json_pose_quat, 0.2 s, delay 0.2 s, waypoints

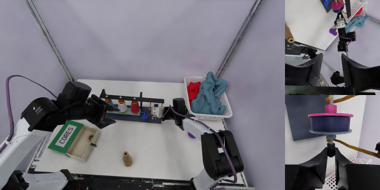R 431 -178 86, 60 50 -63, 74 -3 68, 17. L 226 76 348, 50 -45 -73, 66 -35 67, 47. Camera -73 -54 849, 63 3 -77, 5 -100 0
{"right": {"position": [0.431, -0.178, 0.086], "rotation": [0.075, 0.579, 0.691, 0.426], "gripper": 0.017}, "left": {"position": [0.226, 0.076, 0.348], "rotation": [0.344, 0.814, 0.453, 0.118], "gripper": 0.047}}

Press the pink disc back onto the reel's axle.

{"right": {"position": [0.437, -0.177, 0.085], "rotation": [0.075, 0.578, 0.691, 0.428], "gripper": 0.000}, "left": {"position": [0.225, 0.077, 0.348], "rotation": [0.341, 0.814, 0.454, 0.121], "gripper": 0.048}}
